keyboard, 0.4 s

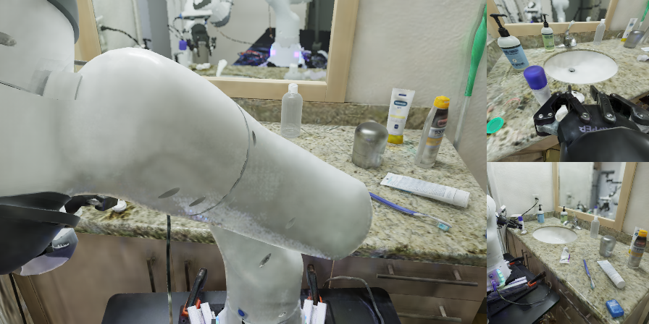R -292 516 712, 43 43 80, 88 0 -47, 50. Camera 577, 0 53 85, 100 0 0

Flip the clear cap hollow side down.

> a42 f8 s15 i1 q6 x1
